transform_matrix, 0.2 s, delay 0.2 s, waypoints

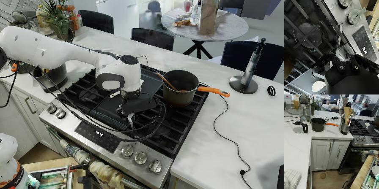R 557 163 80, -2 -1 -100, -98 -22 2, 39. Camera 521 -475 820, 11 73 -67, 99 -14 0
matrix: 0.219 -0.975 -0.020 0.557 -0.976 -0.219 -0.009 0.163 0.005 0.021 -1.000 0.080; gripper: 0.039

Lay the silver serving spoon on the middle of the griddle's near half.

matrix: 0.221 -0.975 -0.006 0.559 -0.975 -0.221 -0.004 0.162 0.003 0.006 -1.000 0.068; gripper: 0.040
